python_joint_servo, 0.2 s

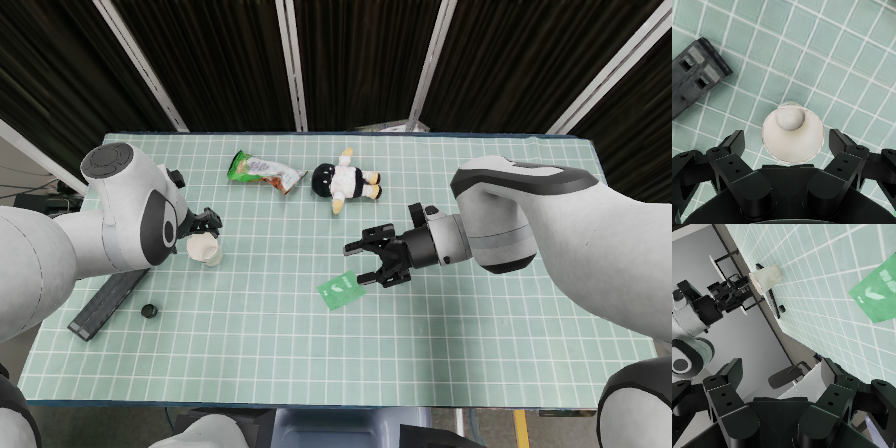R joints -4 15 9 -139 70 102 -78, 374 9 168, -30 91 -30, -40 -40 -82, 78. L joints 18 -1 -3 -153 -1 152 -59, 405 363 102, 1 -1 -100, 51 -86 1, 85. Camera 167 24 852, 39 4 -92, 12 -99 0
right.servo_j([-0.062, 0.260, 0.160, -2.422, 1.219, 1.779, -1.357])
right.gripper.move(0.078)
left.servo_j([0.318, -0.018, -0.048, -2.666, -0.018, 2.655, -1.028])
left.gripper.move(0.085)

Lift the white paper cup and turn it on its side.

right.servo_j([-0.071, 0.245, 0.161, -2.442, 1.229, 1.745, -1.391])
left.servo_j([0.308, -0.026, -0.059, -2.678, -0.009, 2.652, -1.108])
